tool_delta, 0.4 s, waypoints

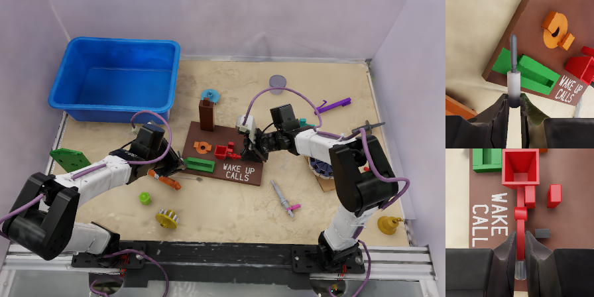R 78 911 462, -80 59 10, 19 10 98, 8. L -116 907 426, 36 80 48, 75 -56 37, 12. Camera 963, 1 88 47, 100 -2 0

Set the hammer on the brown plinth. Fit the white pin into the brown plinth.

R529517496497510492492 L447552504464488525488
